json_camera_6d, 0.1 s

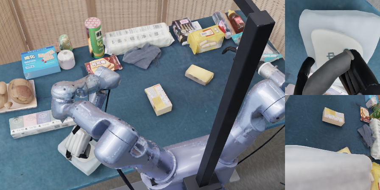R 351 -121 1406, -73 43 52, -40 -90 18, 97, tips -34 77 130, -50 160 130, -43 84 83, -61 79 76, -72 80 61. L -222 204 1310, -6 29 96, -61 74 -27, 79, tips 19 86 129, 31 155 141, 28 76 82, 46 81 73, 59 83 56. Camera 1258, 0 -59 -81
{"right": {"position": [0.351, -0.121, 1.406], "rotation": [-0.546, 0.082, -0.834, -0.403, -0.898, 0.175], "gripper": 0.097, "thumb": [-0.034, 0.077, 0.130], "index": [-0.050, 0.160, 0.130], "middle": [-0.043, 0.084, 0.083], "ring": [-0.061, 0.079, 0.076], "little": [-0.072, 0.080, 0.061]}, "left": {"position": [-0.222, 0.204, 1.310], "rotation": [0.786, 0.604, -0.130, -0.615, 0.742, -0.266], "gripper": 0.079, "thumb": [0.019, 0.086, 0.129], "index": [0.031, 0.155, 0.141], "middle": [0.028, 0.076, 0.082], "ring": [0.046, 0.081, 0.073], "little": [0.059, 0.083, 0.056]}}

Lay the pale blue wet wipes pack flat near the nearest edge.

{"right": {"position": [0.351, -0.121, 1.406], "rotation": [-0.546, 0.082, -0.834, -0.403, -0.898, 0.175], "gripper": 0.097, "thumb": [-0.034, 0.077, 0.130], "index": [-0.050, 0.160, 0.130], "middle": [-0.043, 0.084, 0.083], "ring": [-0.061, 0.079, 0.076], "little": [-0.072, 0.080, 0.061]}, "left": {"position": [-0.236, 0.220, 1.298], "rotation": [0.870, 0.491, -0.038, -0.476, 0.817, -0.325], "gripper": 0.033, "thumb": [0.019, 0.086, 0.129], "index": [0.031, 0.155, 0.141], "middle": [0.028, 0.076, 0.082], "ring": [0.046, 0.081, 0.073], "little": [0.059, 0.083, 0.056]}}
